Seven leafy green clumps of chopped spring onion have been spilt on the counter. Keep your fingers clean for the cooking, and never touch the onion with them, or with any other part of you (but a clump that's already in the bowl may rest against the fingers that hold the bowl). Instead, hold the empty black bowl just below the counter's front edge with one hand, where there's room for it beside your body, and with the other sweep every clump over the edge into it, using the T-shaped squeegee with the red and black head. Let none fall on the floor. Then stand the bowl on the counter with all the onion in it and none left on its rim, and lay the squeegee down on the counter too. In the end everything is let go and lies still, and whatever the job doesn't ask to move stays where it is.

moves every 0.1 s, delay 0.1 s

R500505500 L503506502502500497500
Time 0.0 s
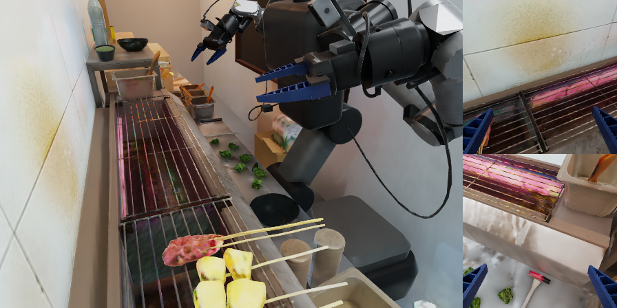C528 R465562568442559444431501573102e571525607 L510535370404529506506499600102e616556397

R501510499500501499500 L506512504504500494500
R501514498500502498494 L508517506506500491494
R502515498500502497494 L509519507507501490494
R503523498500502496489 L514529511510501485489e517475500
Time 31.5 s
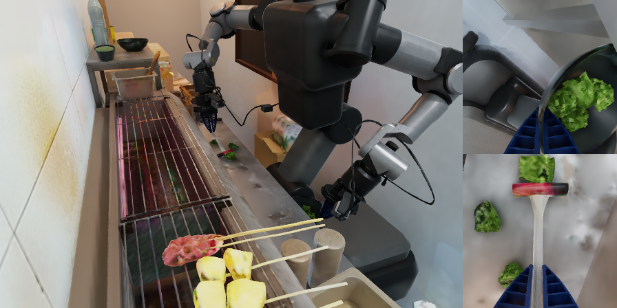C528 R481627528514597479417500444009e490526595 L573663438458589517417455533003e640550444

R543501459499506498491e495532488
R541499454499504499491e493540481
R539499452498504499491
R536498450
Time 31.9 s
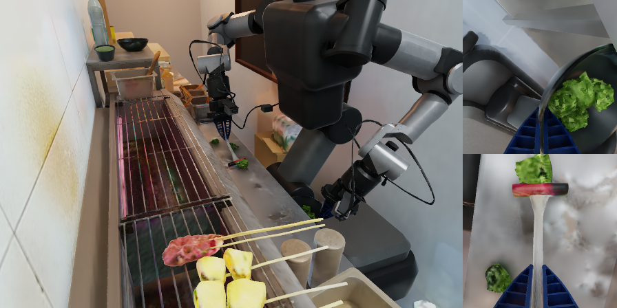C528 R496628511513597478412501453009e487539587 L573663438458589517417455533003e640550444

R533498449499500499491
R528498446499496500491
R524499445499492500491
R517499445499486500491
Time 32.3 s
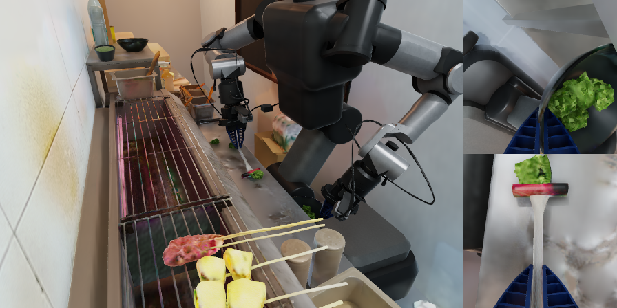C528 R508627490514596478414501449009e482550568 L573663438458589517417455533003e640550444

R513499445499481500491e485499435
R507499457499483501491e486488446
R502499469500486502491
R500500485500493501491
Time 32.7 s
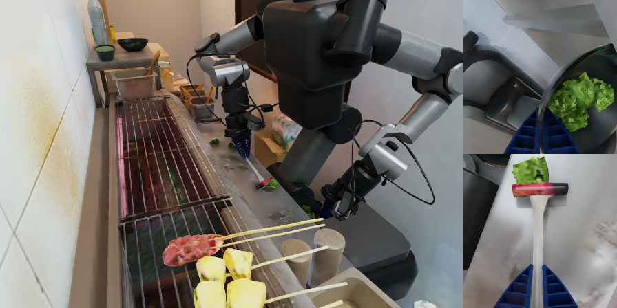C528 R511627473519596481428501431009e478552548 L573663438458589517417455533003e640550444

R500500494
hold
hold
hold
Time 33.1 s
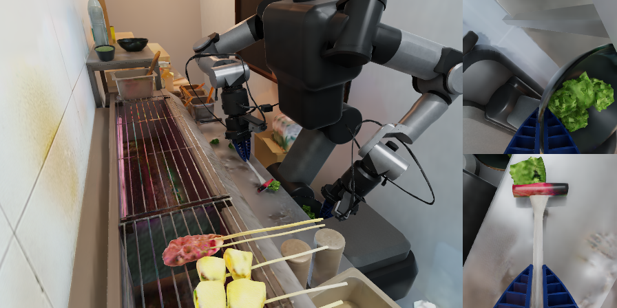C528 R511627471519596481429500430009e478551546 L573663438458589517417455533003e640550444

R507501509500502500491
R515501518500505500491
R520501508500500499491
R519501492500494499491e496492482
R515501473499486499491e495486461
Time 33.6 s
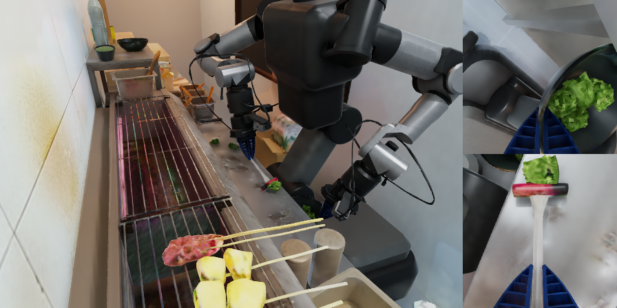C528 R518628473520596480428501430009e478552543 L573663438458589517417455533003e640550444

R510501463499480500491
R512500462499483501491
R518499467500487501491
R525499475501493500491
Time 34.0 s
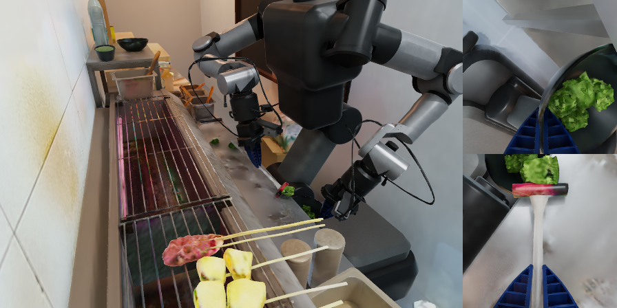C528 R523628460524596485448500415009e479548528 L573663438458589517417455533003e640550444

R528500480e510493467
R530499484e509491470
R528497484
R512483493
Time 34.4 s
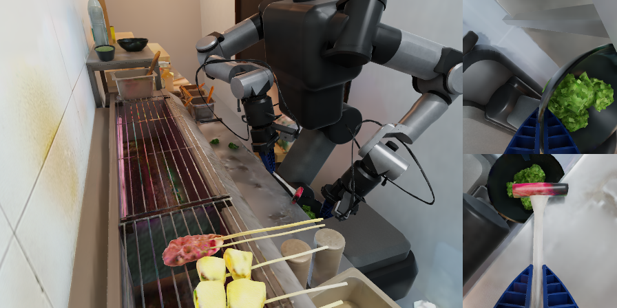C528 R535627452525596486449501414009e481546518 L573663438458589517417455533003e640550444

R494471503
R480476527498504500491e476478530
R477488548498509499491e471483554
R474498564499510498491
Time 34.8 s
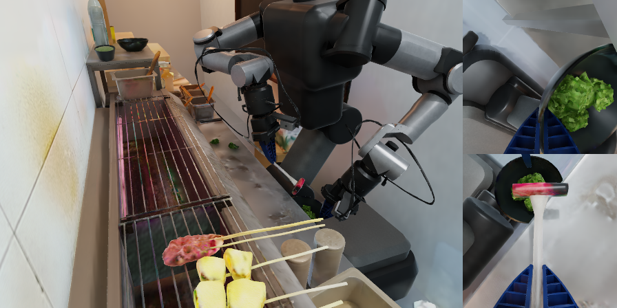C528 R529619462524596483443499418009e477541527 L573663438458589517417455533003e640550444

R477499566499511497491
R477500569500512498491
R478499569500513499491
R479499570501513499491
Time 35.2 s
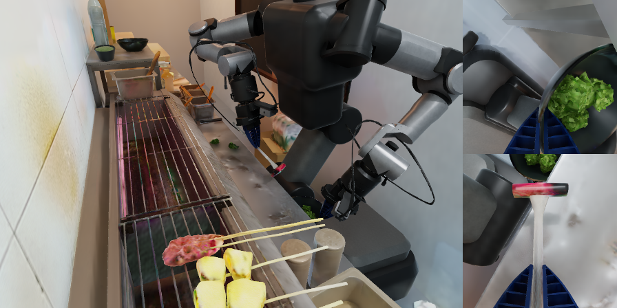C528 R519619488522595477431499428009e475536558 L573663438458589517417455533003e640550444

R480499569501513499491e528480588
R479500569501514500491e540473585
R479500568501515500491
R478500569501514500491
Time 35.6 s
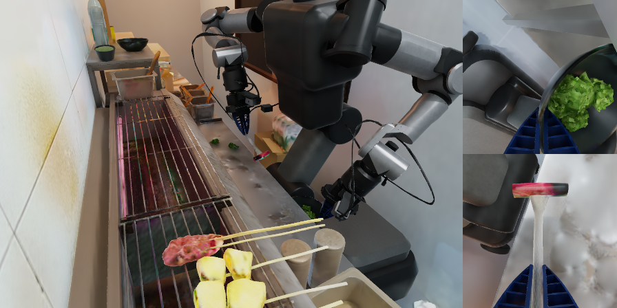C528 R510618515518595473419499442009e487523589 L573663438458589517417455533003e640550444

R478501570501514499491
R478502571501515499491
R475502572502516500491
R477502570502515500491
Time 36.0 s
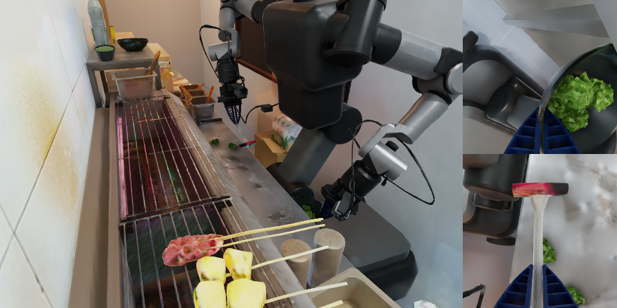C528 R501618541514594470409500457009e505503604 L573663438458589517417455533003e640550444

R478502566502514500491
R482502555502512500491
R485502544502510500491
R491507528501507500491e499496498
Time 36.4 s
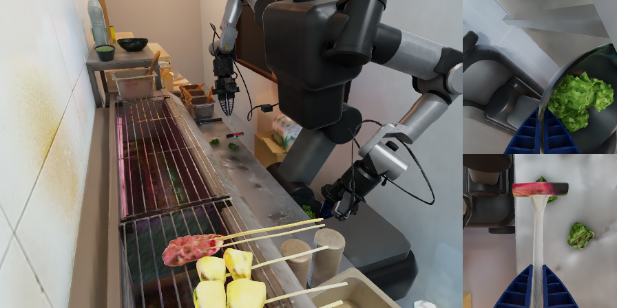C528 R494619563509595469404500472010e513494605 L573663438458589517417455533003e640550444

R494513518501504500491e493504498
R500519508
R501521503
R503517495
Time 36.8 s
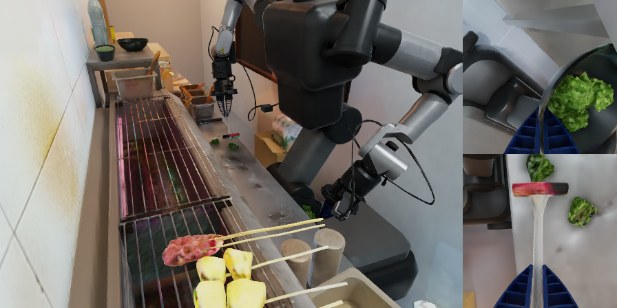C528 R492625567508595469403500475009e511496605 L573663438458589517417455533003e640550444

R505513491
R507506481499501500491
R509501474
R512499462499501500491
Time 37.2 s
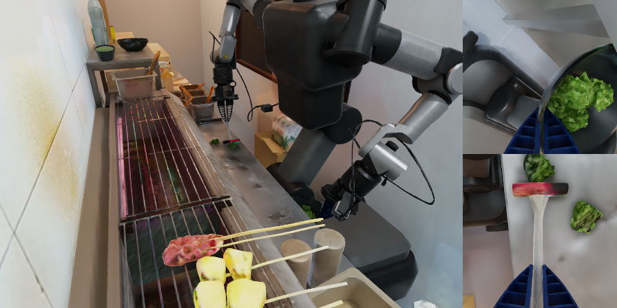C528 R494629562507595470403500477009e508502606 L573663438458589517417455533003e640550444

R513499454
R514498443
R514498439
R512498439498496500491
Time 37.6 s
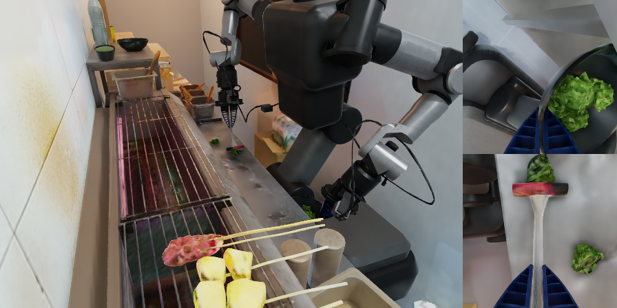C528 R499629544506595471402500479009e504510604 L573663438458589517417455533003e640550444

R510498439498494500491
R508498438498492500491e479555483
R508497438498491500491e479559476
R510497438498490499491
